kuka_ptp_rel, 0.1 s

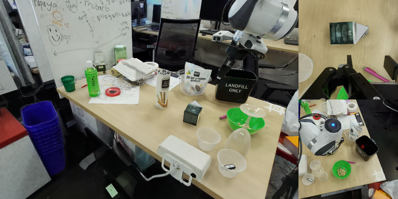R joints 6 17 -21 -127 38 152 115, 584 -142 218, 29 12 -95, 33 -95 -2, 57. Camera 258 521 527, 65 -55 -53, -63 -77 2

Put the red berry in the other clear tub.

PTP_REL {A1 -1.28, A2 0.49, A3 -0.40, A4 1.04, A5 0.95, A6 -1.00, A7 0.34}
GRIP(57.0)
